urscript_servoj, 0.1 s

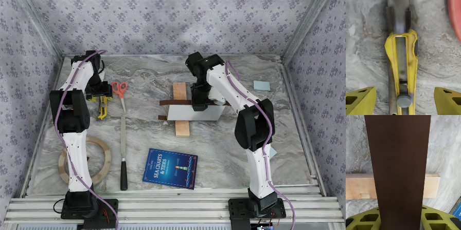R joints 26 124 116 -79 -5 115, 378 -96 127, -1 9 -100, -100 -4 0, 22. L joints 1 139 120 -70 1 -5, 472 323 39, 2 0 -100, 13 -99 0, 55. Camera -144 3 971, 49 0 -87, 0 -100 0
servoj([0.4545, 2.1712, 2.0202, -1.3757, -0.0891, 1.9996]) # right
rq_move(195) # right
servoj([0.0165, 2.4207, 2.0885, -1.2144, 0.0109, -0.0813]) # left
rq_move(104) # left

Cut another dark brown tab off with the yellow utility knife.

servoj([0.4459, 2.1345, 1.9372, -1.3120, -0.1053, 1.9916]) # right
rq_move(255) # right
servoj([0.0181, 2.4558, 2.0590, -1.1772, 0.0097, -0.0774]) # left
rq_move(102) # left
